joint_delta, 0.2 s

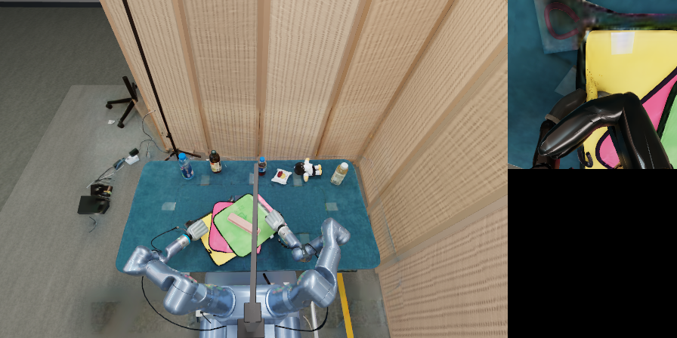R joints 58 -87 -1 -101 -41 67 -76, 398 -142 69, -1 0 -100, 74 67 0, 71, tips -33 88 121, -44 147 134, -48 85 91, -60 85 75, -70 83 58. L joints -32 -84 2 -63 104 57 26, 373 283 13, 0 0 -100, 57 -82 0, 8, tips 26 98 107, 50 109 129, 49 82 88, 57 80 67, 73 82 57. Camera -132 4 1418, 55 -2 -83, -1 -100 1

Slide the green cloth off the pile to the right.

R500500500500500500500508t500500500i500499500 L501501499498499500500492t500500500i500500500
